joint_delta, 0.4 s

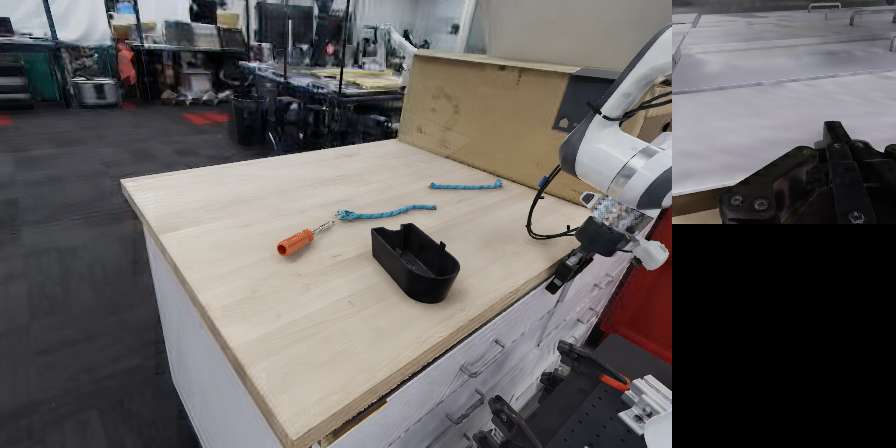R joints -30 12 -6 -155 59 159 -95, 304 -215 -63, 20 21 -96, -3 98 21, 0. Camera 103 563 385, 68 -56 -47, -59 -80 8

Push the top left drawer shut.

R489501512506518501481499
